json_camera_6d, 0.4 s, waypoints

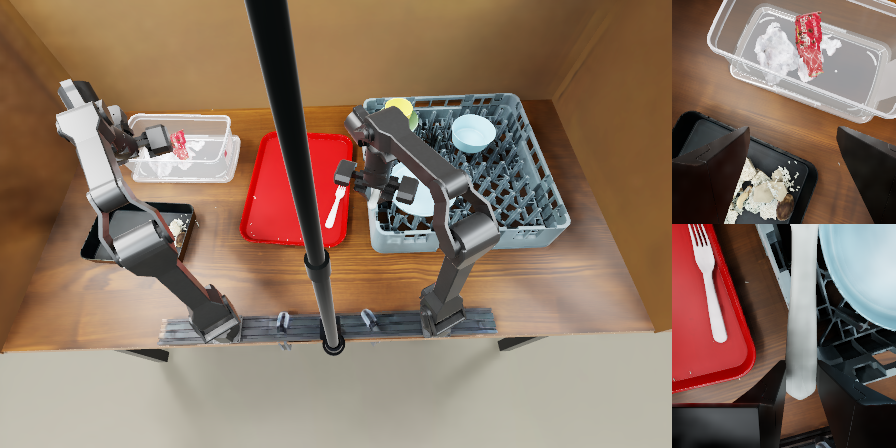R 91 -61 834, 1 49 87, 94 29 -17, 17. L -476 -165 825, -16 1 99, 94 -30 15, 60. Camera 859, -2 -48 -87
{"right": {"position": [0.091, -0.061, 0.834], "rotation": [0.333, -0.825, 0.457, 0.943, 0.285, -0.173], "gripper": 0.017}, "left": {"position": [-0.476, -0.165, 0.825], "rotation": [-0.300, -0.953, -0.034, 0.941, -0.302, 0.153], "gripper": 0.060}}

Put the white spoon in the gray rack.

{"right": {"position": [0.194, -0.066, 0.840], "rotation": [0.516, -0.752, 0.411, 0.857, 0.446, -0.259], "gripper": 0.000}, "left": {"position": [-0.476, -0.166, 0.825], "rotation": [-0.300, -0.953, -0.034, 0.941, -0.301, 0.153], "gripper": 0.060}}
